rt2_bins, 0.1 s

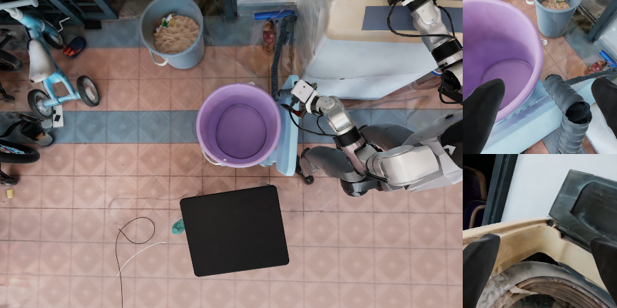R 473 -140 907, 98 13 16, 8 -95 31, 83. L 299 223 722, 61 37 -70, 52 -85 1, 80. Camera 138 462 1704, 7 3 -100, -42 -91 -6

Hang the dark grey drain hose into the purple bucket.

0 128 128 128 128 128 128 0 129 125 129 128 128 127 9
